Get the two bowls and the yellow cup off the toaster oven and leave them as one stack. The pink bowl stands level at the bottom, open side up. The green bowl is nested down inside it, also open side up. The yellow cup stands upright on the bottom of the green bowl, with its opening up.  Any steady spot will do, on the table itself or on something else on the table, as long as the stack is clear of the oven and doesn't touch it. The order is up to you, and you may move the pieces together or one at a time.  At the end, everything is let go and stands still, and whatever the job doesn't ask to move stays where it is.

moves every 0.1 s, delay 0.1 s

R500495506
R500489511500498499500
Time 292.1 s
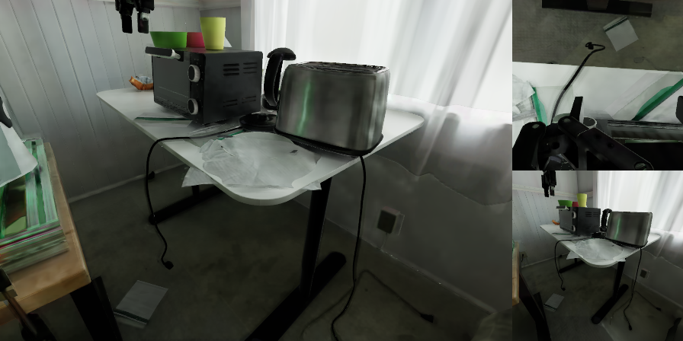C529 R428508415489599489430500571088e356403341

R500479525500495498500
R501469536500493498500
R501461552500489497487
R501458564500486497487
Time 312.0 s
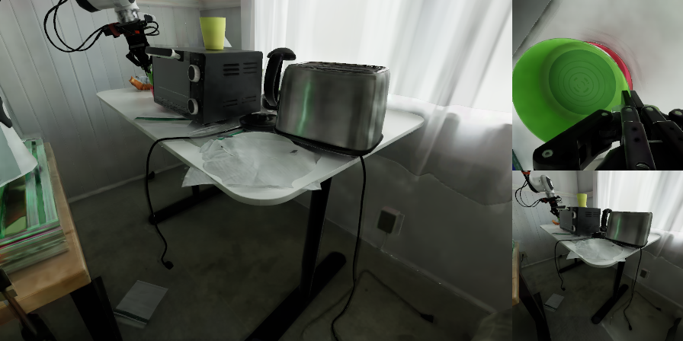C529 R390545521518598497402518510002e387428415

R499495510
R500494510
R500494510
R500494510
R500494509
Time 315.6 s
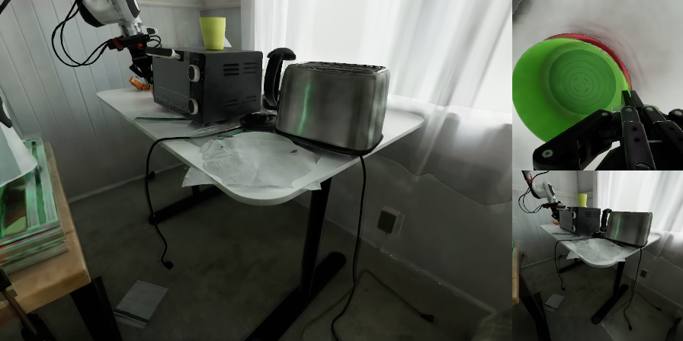C529 R389555524519598497402519510002e387434420

hold
hold
hold
R499501498
R499501498
R499501498
R499501498
R499501498
R499501498
R500501498
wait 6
R500500498500500500514
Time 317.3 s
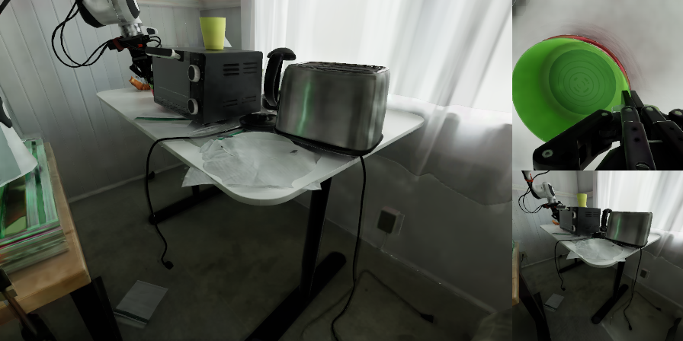C529 R389555524518598498402518511002e387434420

R500500498500500500512
R501500499500500500532
R501499499500500500522
R500490500500500499521
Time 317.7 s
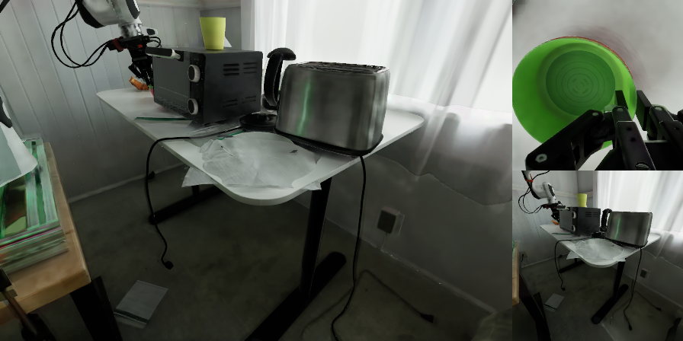C529 R389556524518598498402518511019e387434420

R497481501500500500512
R493461503
R490444503
R492423499
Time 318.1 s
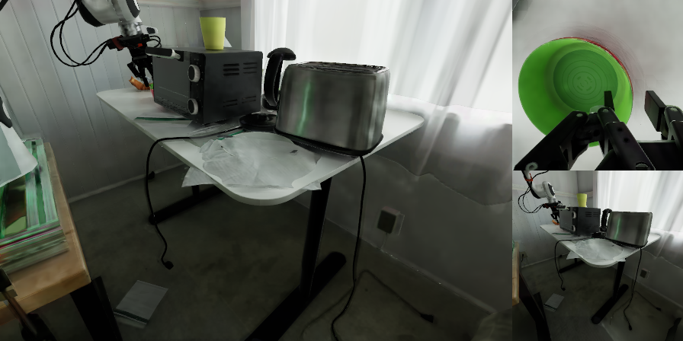C529 R389553524518598498402518512036e387432419

R496409495
R504401491
R511399487498498500500
R520403481498497501500
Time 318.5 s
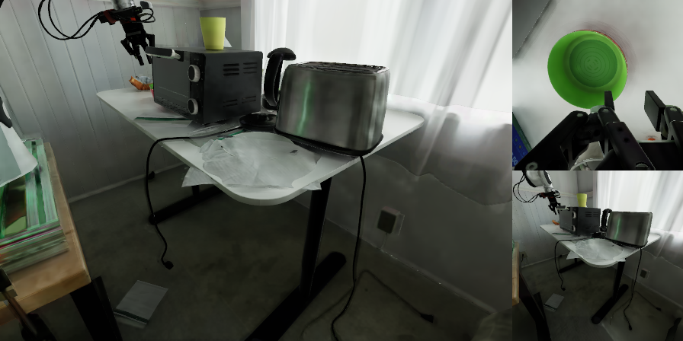C529 R388530524518598499403518514036e385423412

R526407476498497502500
R534415467497497502500
R539421461497497502500
R546433453498497502500
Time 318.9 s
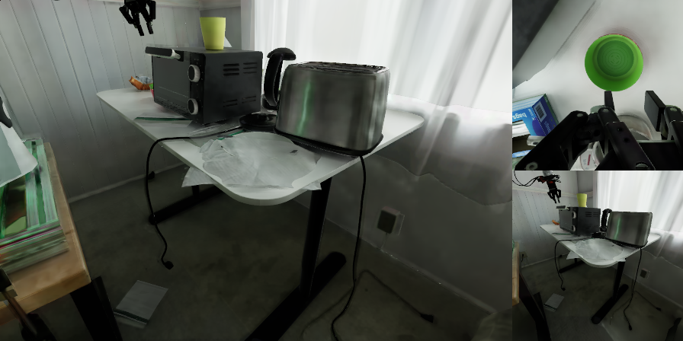C529 R397504518517599500402517514036e384414400

R550443446498496502500
R555458438498496502500
R558469433497496502500
R559480430497497501500
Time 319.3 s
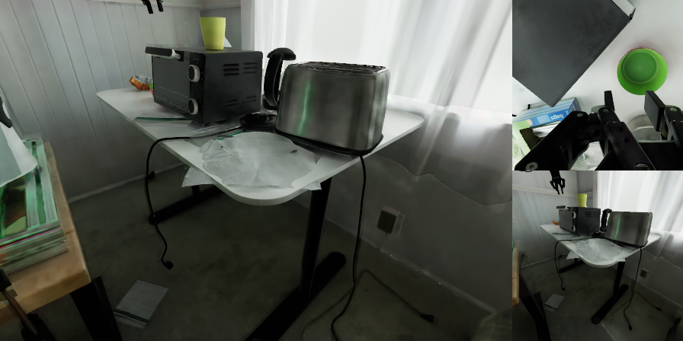C529 R414488505515599500402514514036e384407388

R559487429498497501500
R557491431499496501500
R557493434500496501500
R556496437501496501500
